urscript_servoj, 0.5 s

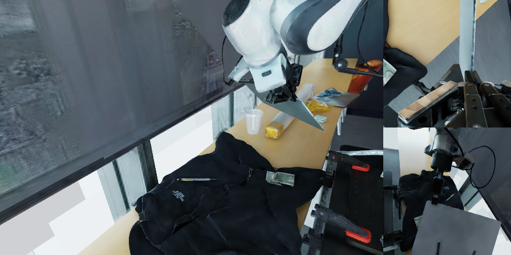R joints -4 13 13 -125 -46 108 -117, 481 -91 302, -19 -70 -69, -38 -60 70, 4. Camera 328 571 511, 58 -70 -41, -79 -61 -9
servoj([-0.0723, 0.2334, 0.2185, -2.1767, -0.8048, 1.8852, -2.0450])
rq_move(244)

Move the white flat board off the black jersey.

servoj([-0.1107, 0.4416, 0.1452, -1.8208, -0.5896, 1.6268, -1.9482])
rq_move(255)
